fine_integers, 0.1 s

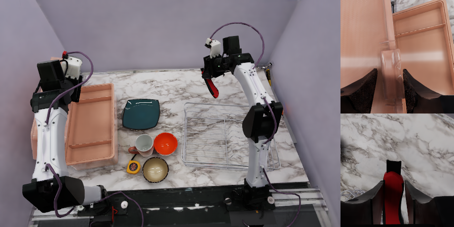R 540 -167 204, 56 51 -65, 56 -82 -15, 32. L 365 402 317, 79 23 -56, -1 -92 -39, 41. Camera -154 17 924, 55 -1 -84, -3 -100 -1
54026,-16693,20406,-24678,-6673,-10476,3197,36470,40202,31707,-24901,2593,-12257,4143

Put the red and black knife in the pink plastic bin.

51896,-14197,23933,-22921,-5528,-10810,0,37044,41414,31852,-25926,2771,-12693,4070
